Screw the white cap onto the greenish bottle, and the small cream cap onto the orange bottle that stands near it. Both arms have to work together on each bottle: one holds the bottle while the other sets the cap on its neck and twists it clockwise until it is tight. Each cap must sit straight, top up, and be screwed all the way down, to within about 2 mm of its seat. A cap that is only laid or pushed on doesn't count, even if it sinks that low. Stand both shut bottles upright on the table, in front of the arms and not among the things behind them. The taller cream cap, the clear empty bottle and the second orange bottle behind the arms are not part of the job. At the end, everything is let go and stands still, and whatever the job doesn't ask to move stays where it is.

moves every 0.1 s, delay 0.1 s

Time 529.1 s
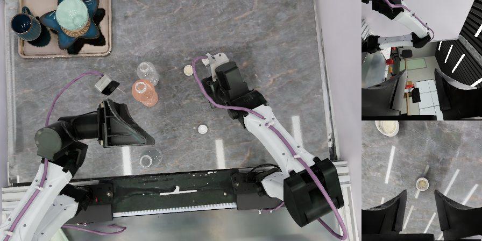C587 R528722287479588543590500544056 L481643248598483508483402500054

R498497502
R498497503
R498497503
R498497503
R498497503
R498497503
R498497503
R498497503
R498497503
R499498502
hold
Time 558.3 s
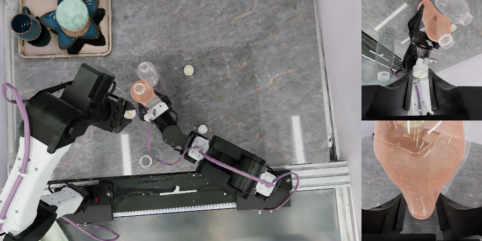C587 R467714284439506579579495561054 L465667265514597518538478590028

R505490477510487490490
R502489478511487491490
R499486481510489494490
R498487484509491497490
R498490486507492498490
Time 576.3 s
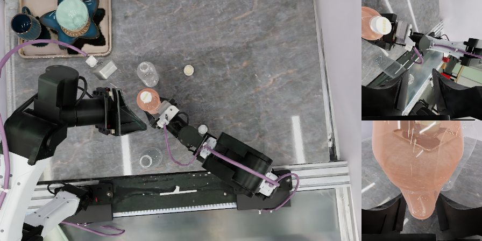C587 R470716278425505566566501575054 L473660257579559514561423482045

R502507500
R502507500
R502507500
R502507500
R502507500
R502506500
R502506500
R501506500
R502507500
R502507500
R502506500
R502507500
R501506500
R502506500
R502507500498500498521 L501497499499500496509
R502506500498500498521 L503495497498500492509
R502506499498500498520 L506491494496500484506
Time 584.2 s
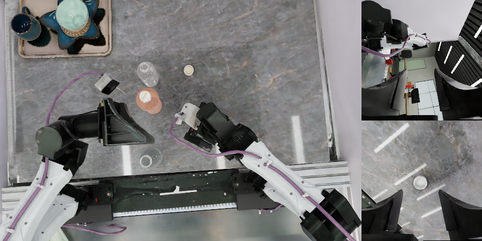C587 R516722256459589520545500589074 L480644249598483508483402501054

R492508503501500504482
R493509502501500504486
R493511502501500504500
R492508503501500504500
R491507504501500505500
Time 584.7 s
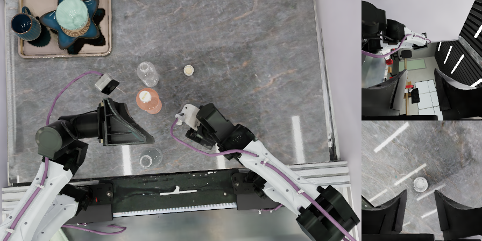C587 R516726256459589520545500589056 L480644249598483508483402501054

R492506503501500504500
R492505503501500504500
R492505502501499504500
R492506503501500504500
R493504502501500504500
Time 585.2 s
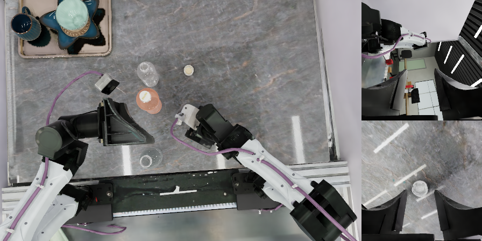C587 R516730256459589521545500589056 L480644249598483508483401501054

R493501502501500504500
R493498502501500504500
R493497502501500504500
R493497501500500503500
R494497501500500503500
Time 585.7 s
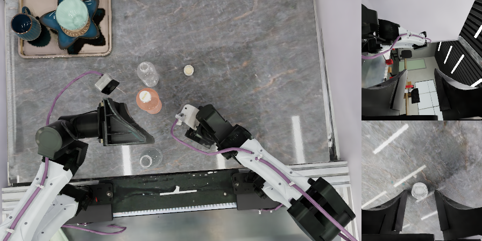C587 R515731256458588521545500589056 L480644249598483508483402501054

R494497501500500503500
R494497501500500503500
R494497501500500503500
R494497501500500503500
R494497501500500503500
R494497501500500503500
R495497501
R496498501
R497498500
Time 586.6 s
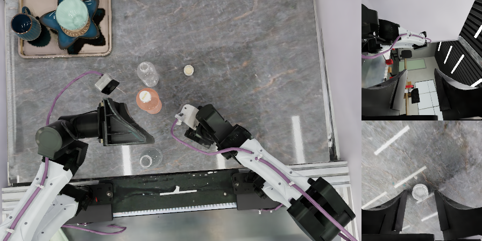C587 R514730257457588521545501589056 L480644249598483508483402501054

R498498501
R499499500
hold
R499498501
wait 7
R499499500500500500460
R499499500500500500460
R499499500500500500460
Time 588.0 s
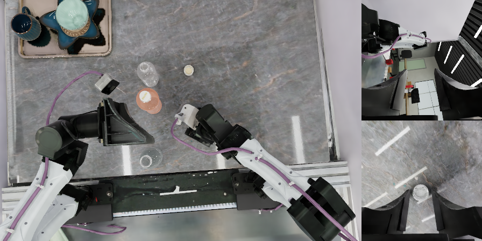C587 R514730257456587521545501589030 L480644249598483508483402501054

R499499501500500500471
R499499501501500500471
R499499501501500500471
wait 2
R499492501501499501490
R499486501
R498469500502497507490
R496452500503495513490
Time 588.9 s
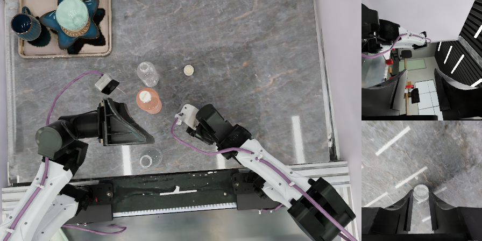C587 R514729256456587521545502589030 L480644249598483508483401501054

R494439500505493520490
R494434499505491523490
R494437495504488524490
R494438492504487524490
R492439490504486525490
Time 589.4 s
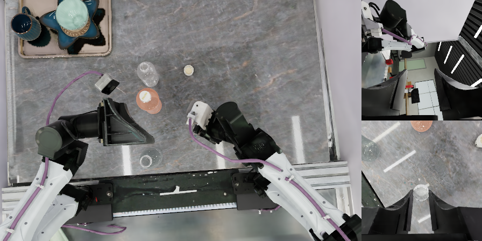C587 R512705258432569525540507591030 L480644249598483508483401501054

R491437489505485525490
R486438488505485526490
R482440487505485526490
R476443485506485527490
R473442487507486529490
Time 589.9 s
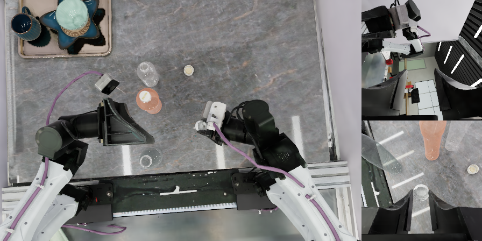C587 R508686256412545518526512596030 L480644249598483508483402501054

R471439489508487530490
R472441489508488530490
R473446488506488529490
R473448486506488529490
R473446487506489529490
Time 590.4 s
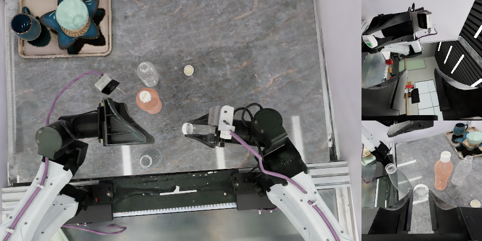C587 R499666253401511509510511599030 L480644249598483508483402501054

R474445488507490529490
R475444489507490529490
R477444489507491530490
R482451491506493526490
R488459492505495523490
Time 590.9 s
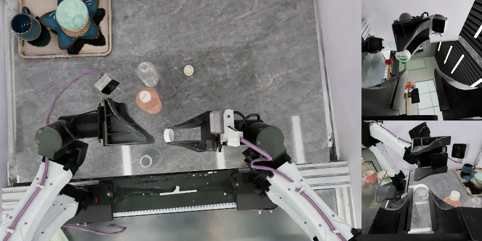C587 R488649249402480493492506599030 L480644249598483508483402501054

R496469496504499516490
R500478498503502512490
R501488502501503507490
R500493504500504505490
R500497505499504503490
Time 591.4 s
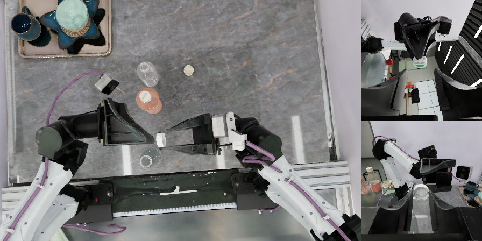C587 R487641246406469488488500599030 L480644249598483508483402501054

R500499506498504502490
R500500506498504502490
R499500506498504502490
R500500506498504502490
R499500506498504502490
R499500506498504502490
R499501506498504502490
R499501506498504501490
R499501506498503501490
R499501506497503501490
R499501506497503501490
R499501506498503501490
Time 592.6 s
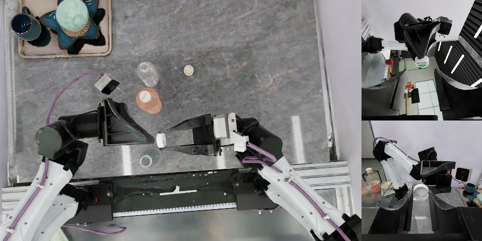C587 R487641246406468489488500599030 L480644249598483508483401501054

R499501506498504501490
R499501506498504501490
R499501506498504501490
R499501506498504501490
R499501506498504501490
R499502505498503501490
R500502504
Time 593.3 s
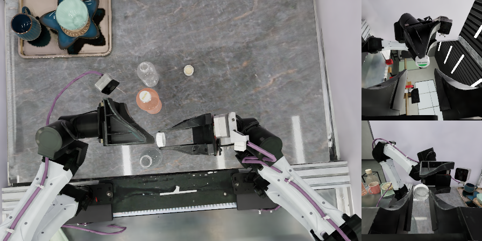C587 R487640247406467491490501599030 L480644249598483508483401501054

R500503503
R500504502
R500504502
R500504501
R500504501 L504499500
R500504501 L507497501
R500504501 L511496501
R500504501 L514495502
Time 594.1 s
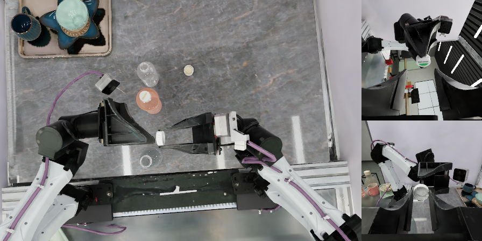C587 R487640247406466492491501600030 L481644249598483508483402501054

R500504501 L512494504
R500504501 L511493505
R500502501 L511491505
L510491503
L511491503
